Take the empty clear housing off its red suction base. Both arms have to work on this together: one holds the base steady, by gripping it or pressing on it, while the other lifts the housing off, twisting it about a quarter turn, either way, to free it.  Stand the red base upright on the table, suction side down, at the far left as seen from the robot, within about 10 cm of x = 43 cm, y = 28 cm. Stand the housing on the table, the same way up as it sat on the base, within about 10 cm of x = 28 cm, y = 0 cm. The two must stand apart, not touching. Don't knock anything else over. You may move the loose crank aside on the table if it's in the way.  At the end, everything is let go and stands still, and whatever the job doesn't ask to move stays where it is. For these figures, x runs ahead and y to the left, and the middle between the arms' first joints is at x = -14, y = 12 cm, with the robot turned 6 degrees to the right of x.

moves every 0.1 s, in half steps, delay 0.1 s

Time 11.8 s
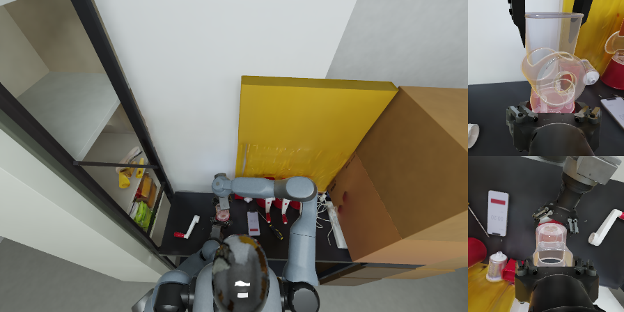C550 R488774383496598517403500477070e571666347 L490805384516550585598499482089e411776258

R494500498500464500490
R494500498500468500490e522524505
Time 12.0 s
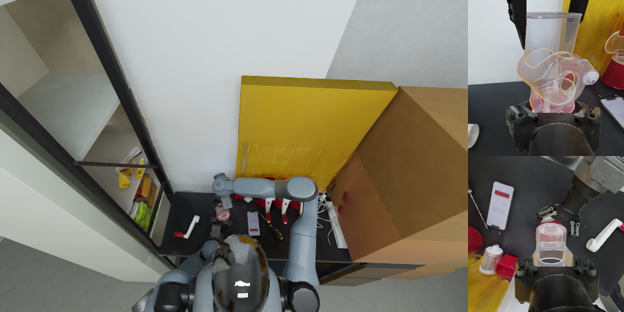C550 R487774383494598517407501464070e572667347 L490805384516550585598499482089e411776258

R497480500499480502490e520514501
R500462500499490502490
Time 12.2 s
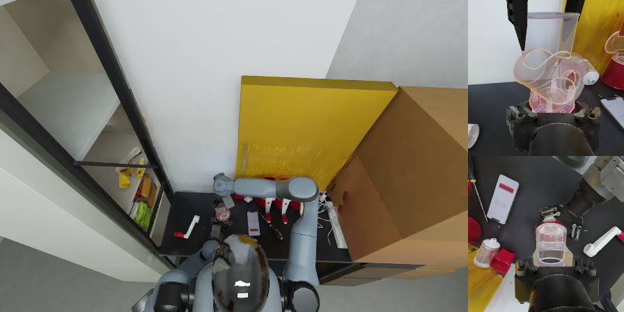C550 R487774383493598516411501454070e573669347 L490805384516550585598499482089e411776258

R518436497502510501490
R536416494503526503490 L494508500
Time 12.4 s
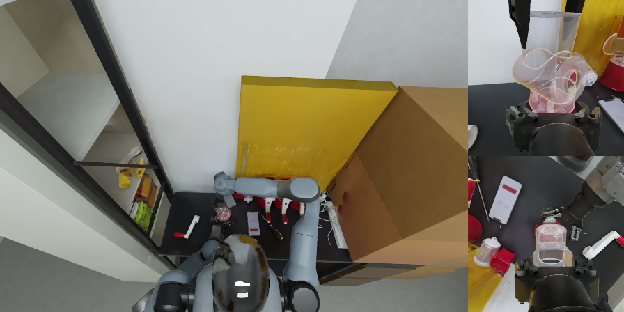C550 R488772382493599514411500454070e575668346 L491804384517549586598498481089e411776258

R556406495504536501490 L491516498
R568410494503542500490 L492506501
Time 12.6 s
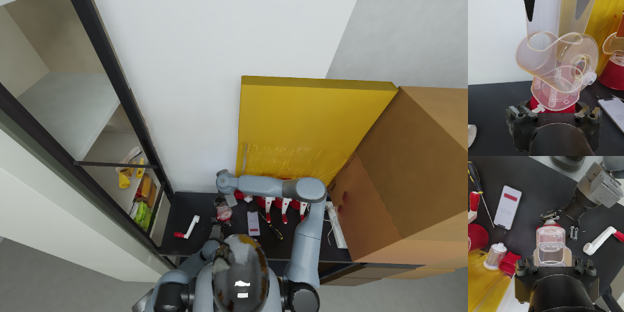C550 R492763381494599515407500464070e579662343 L491805383517550585598498481089e411777258

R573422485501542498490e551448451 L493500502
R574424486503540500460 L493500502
